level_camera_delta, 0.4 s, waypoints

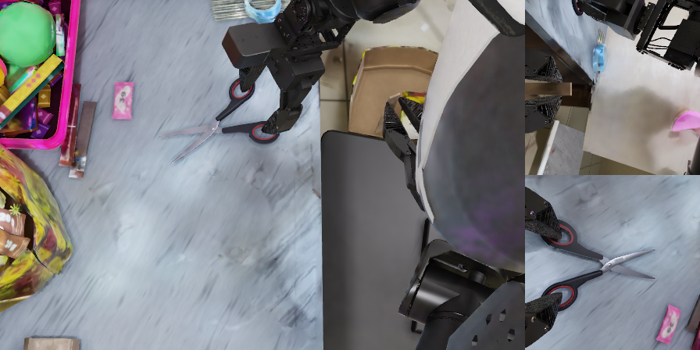R -13 958 399, -39 90 -18, -43 -1 90, 70. L 201 905 381, -38 21 90, 92 -1 39, 16. Camera 966, 0 96 29, 100 0 0

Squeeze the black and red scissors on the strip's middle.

R501490499499500501430 L500500500500500500485
